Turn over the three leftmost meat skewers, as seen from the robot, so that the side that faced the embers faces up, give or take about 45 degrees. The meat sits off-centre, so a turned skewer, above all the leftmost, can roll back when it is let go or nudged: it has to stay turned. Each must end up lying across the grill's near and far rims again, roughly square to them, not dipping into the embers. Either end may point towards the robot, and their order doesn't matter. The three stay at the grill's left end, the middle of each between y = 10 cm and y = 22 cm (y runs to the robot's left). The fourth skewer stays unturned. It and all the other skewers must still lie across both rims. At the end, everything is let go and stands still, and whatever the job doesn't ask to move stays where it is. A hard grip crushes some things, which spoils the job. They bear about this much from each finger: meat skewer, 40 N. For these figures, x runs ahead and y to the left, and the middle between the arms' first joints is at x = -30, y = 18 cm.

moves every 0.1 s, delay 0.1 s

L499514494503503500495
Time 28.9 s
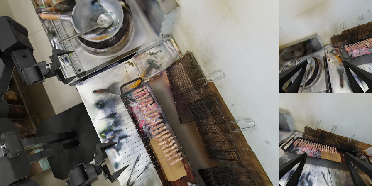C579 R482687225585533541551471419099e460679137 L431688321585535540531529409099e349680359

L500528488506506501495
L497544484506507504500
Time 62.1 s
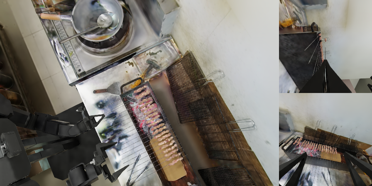C579 R482687225585533541551471419099e460679137 L450748266588498547501400494001e342781264

L503517497e502500515
L502518498e502500519
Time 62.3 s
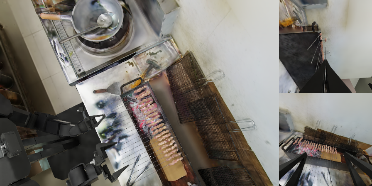C579 R482687225585533541551471419099e460679137 L450750265588500547502400497001e342781268

L503514499503501502500
L502514498
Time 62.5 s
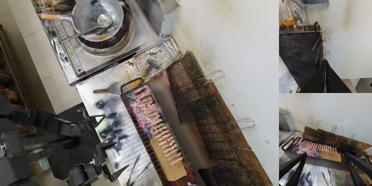C579 R482687225585533541551471419099e460679137 L451752266588498547501400494001e342781270

L502514497
L501515498e502500514
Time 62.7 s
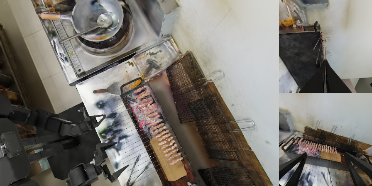C579 R482687225585533541551471419099e460679137 L451752265588498547501400494001e342781271

L500516498e503499517
L502510499503501502500
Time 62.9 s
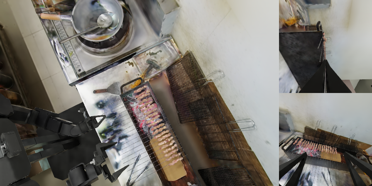C579 R482687225585533541551471419099e460679137 L450754265588499547502400494001e343781273

L503508499
L502507497
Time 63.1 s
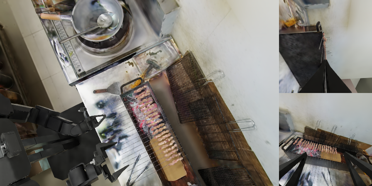C579 R482687225585533541551471419099e460679137 L451754266588499547502400494001e343781275

L502507498
L502507498
L502507498
